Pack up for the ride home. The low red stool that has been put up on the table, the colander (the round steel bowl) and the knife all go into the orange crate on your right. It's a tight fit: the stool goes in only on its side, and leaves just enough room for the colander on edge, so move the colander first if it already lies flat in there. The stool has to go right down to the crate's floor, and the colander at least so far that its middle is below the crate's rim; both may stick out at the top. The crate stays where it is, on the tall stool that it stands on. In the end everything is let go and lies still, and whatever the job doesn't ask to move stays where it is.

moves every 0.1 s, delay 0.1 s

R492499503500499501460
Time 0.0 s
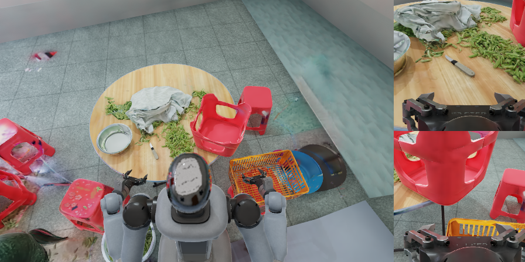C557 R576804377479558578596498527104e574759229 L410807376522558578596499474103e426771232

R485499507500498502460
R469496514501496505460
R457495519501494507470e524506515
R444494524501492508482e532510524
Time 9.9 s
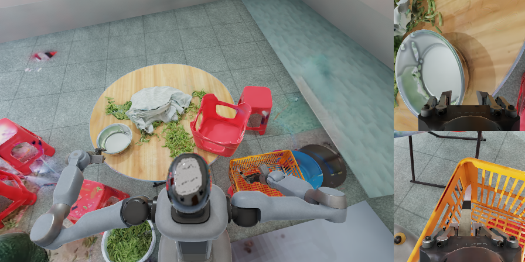C557 R578852381461585535580513559024e632719302 L348807405500585553493553416045e356725276

R503563497 L501508506
R504563497 L502515511
R504560498e487548510 L500523513
R505558497e485547506 L499526514
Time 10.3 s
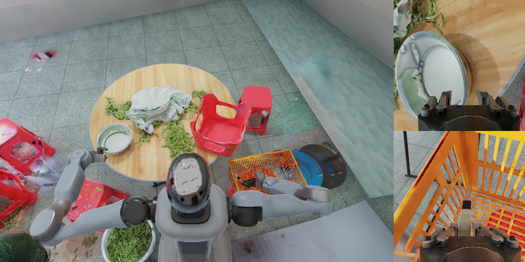C557 R578876381460585534580513559024e629736310 L349810408501584554492554416045e355723281

R505546498 L498526513
R505535498 L496525511
R504524500 L495521509
R502519498 L495518507
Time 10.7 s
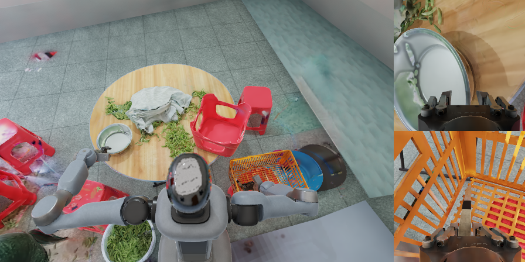C557 R579893381461585534580513558024e624750313 L350820415501584554492554416045e353719291

R502510498 L496510504
R501504498 L496504500
R499501498 L497501499
R499501498 L498501499
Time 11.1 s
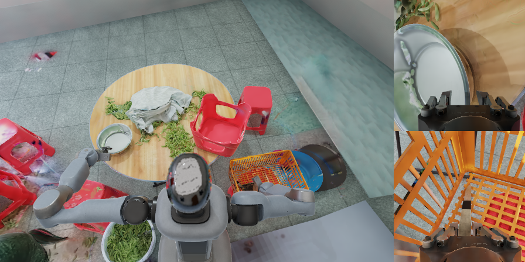C557 R579896381461586534580513558024e623753314 L349823416501585553492553416045e353717296

R499501498 L498501499
hold
hold
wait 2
R499500500500500500514 L500500500501500500460
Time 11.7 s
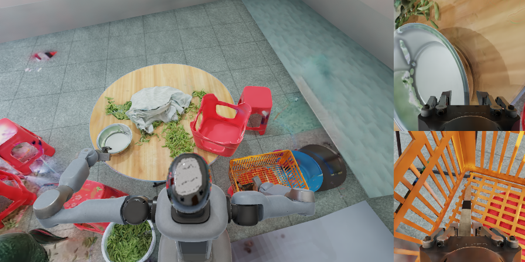C557 R579897380461586534580513558024e623753314 L349823416500585553493553416045e353717296

R499500500500500500511 L500500500501500500460
R500500500499500500509 L500501499500500500466
L501500500500500500485
L501500500500500500489
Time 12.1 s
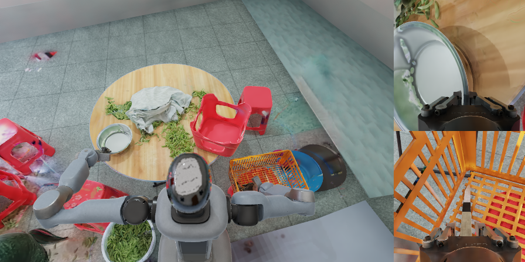C557 R579897380461586533580513558033e623753314 L349823416500584554493554416011e353717295

L501500500500501500489
L501500500500501500489
hold
hold
hold
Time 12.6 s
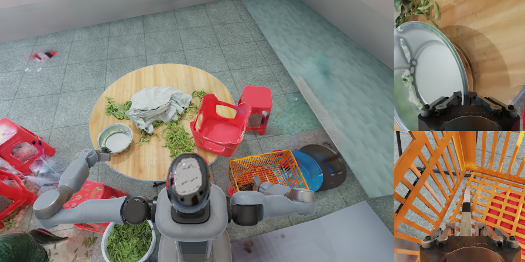C557 R579897380461586533580513558033e623752314 L349823416500584554492554416011e353717295

hold
R500491500500500500505
R500483500500500500505
R500465501
R498451502
R497436504 L500493500
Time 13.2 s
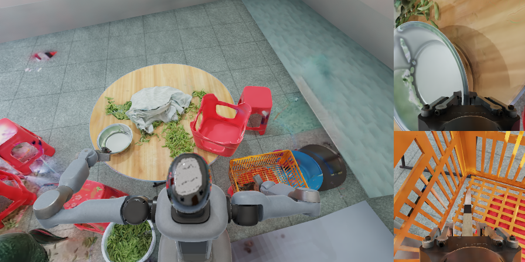C557 R580887379462587533580513558038e626744311 L349823416500584554492554416011e353717295

R495429503 L500486500
R489426503502497501500 L502471501
R484427502503495500500 L505459504502501500490
R470432502504490500500 L515452503503505500490
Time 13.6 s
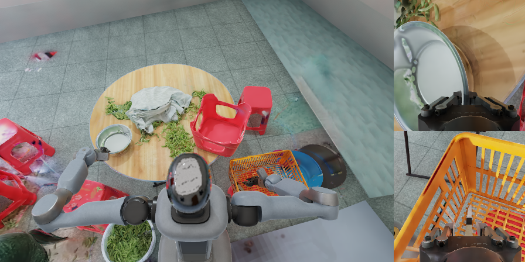C557 R579860380462586533579512559038e632725304 L349818414500586552492552415011e354719290

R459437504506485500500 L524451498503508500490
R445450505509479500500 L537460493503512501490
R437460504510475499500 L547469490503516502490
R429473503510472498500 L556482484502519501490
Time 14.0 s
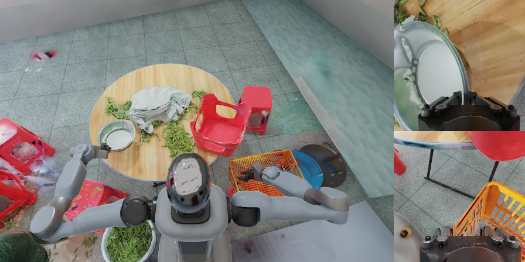C557 R563838380456584530563505578038e632716301 L359802411506585553479553418011e355724282

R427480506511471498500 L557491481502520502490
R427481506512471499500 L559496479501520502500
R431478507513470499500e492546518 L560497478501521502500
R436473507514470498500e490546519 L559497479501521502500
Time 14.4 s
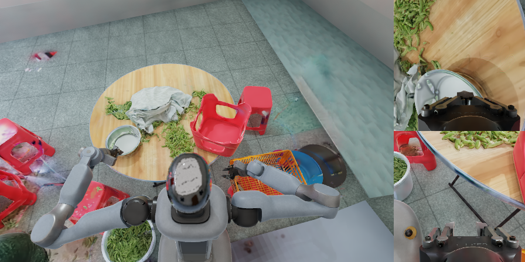C557 R534830382447582522524489597038e631726307 L382799403518584551455553428000e357726276

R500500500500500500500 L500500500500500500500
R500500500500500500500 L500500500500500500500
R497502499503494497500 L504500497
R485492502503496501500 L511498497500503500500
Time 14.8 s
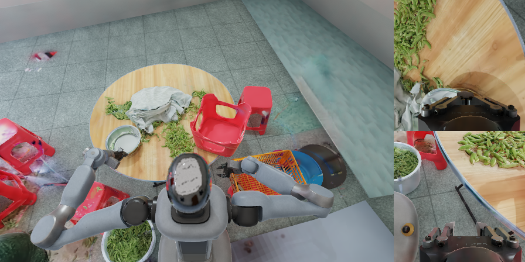C557 R526827382445581520509483598038e630734309 L389799400522585549447552433000e357726275

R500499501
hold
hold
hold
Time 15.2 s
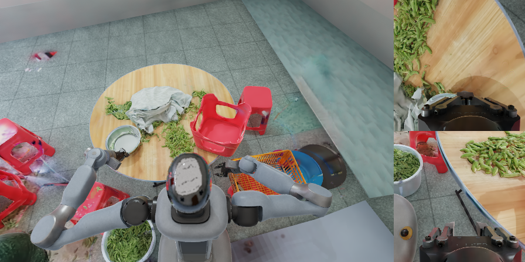C557 R524826382445581520508481598038e629736310 L391799400523585548446552434000e357726275

L492499502501499499540
L483499502501499500540
L462500504500497500537
L449500507500496500518
L435505511501494499506
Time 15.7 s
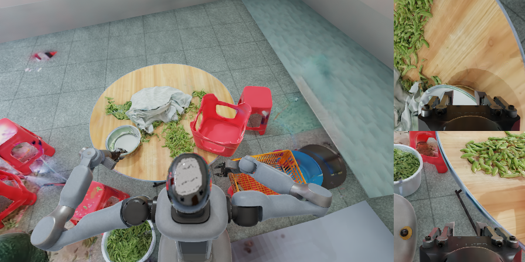C557 R524826382445581520507481598038e629736310 L382799401522585548447552433040e357726275

L431510512501494499500
L438516510500495500500
L449517510500496500500
L465514507500497500500
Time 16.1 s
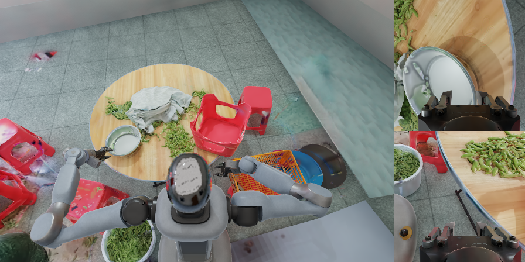C557 R524826382445581520507481598038e629736310 L358803405520584551452554431043e356725278

L475511504
L488506502
L495502500
hold
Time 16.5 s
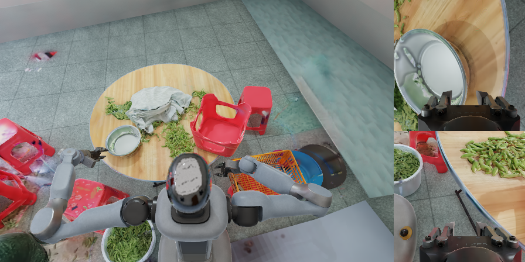C557 R524826382445581520507481598038e629736310 L350807406519584551453554430043e355723282

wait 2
L502508504500499497500
L504516509500499495500
L503524511499500495500
L502527512499499496500
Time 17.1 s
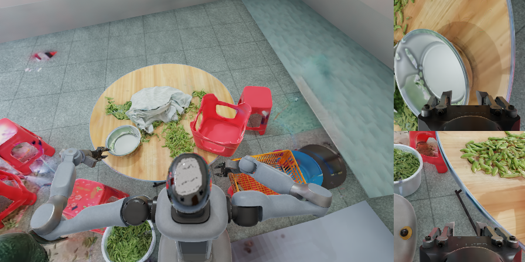C557 R524826382445581520507481598038e629736310 L352811409523582552456557430043e354721286

L502526511
L503524510
L503520510
L502518508
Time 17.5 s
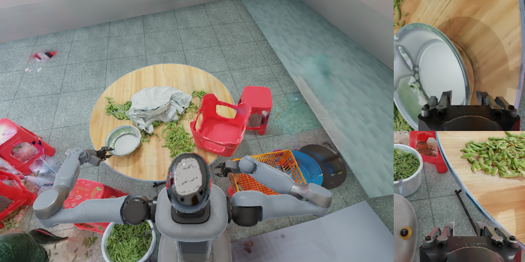C557 R524826382445581520507481598038e629736310 L354820415525582552458558430043e353717296

L500511503
L499504499
L498501500
hold
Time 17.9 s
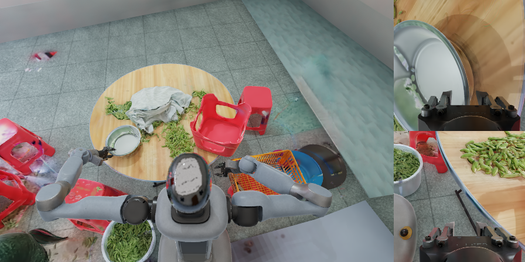C557 R524826382445581520507481598038e629736310 L355823416525582551458557430043e353715301

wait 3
L500500500500500500460
L500500500500500500460
L500500500500500500467
L500500500500500500486
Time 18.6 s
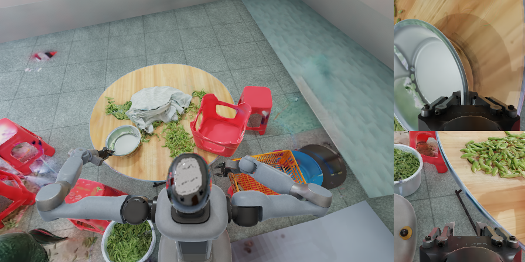C557 R524826382445581520507481598038e629736310 L355824416525582551458557429012e353715301

L500499500500500500489
L500499500500500500489
L500500500500500500489
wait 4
L500491500
L500481500
L502475503
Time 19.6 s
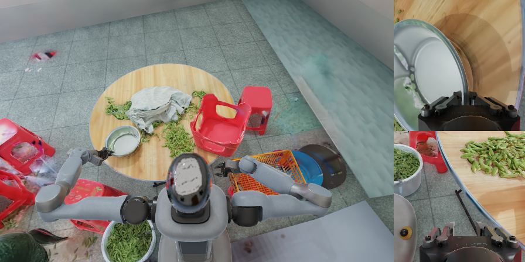C557 R524826382445581520507481598038e629736310 L354822415524583550458556428011e353715300

L503474506
L503484504
L502493503
L502497502
